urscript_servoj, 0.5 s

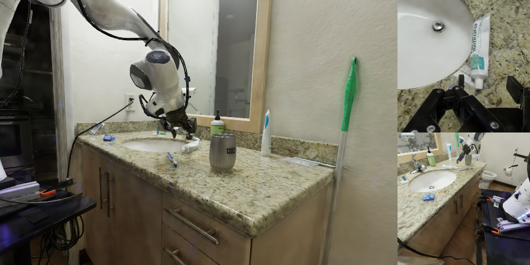R joints -44 21 -8 -121 71 142 63, 458 -444 75, 63 8 -77, 12 -99 0, 66. Camera -279 -832 203, 91 39 -13, 40 -92 3
servoj([-0.7638, 0.3639, -0.1431, -2.1104, 1.2310, 2.4769, 1.0930])
rq_move(64)

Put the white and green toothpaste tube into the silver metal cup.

servoj([-0.7212, 0.5006, -0.0977, -2.0224, 1.3710, 2.5761, 1.0611])
rq_move(63)
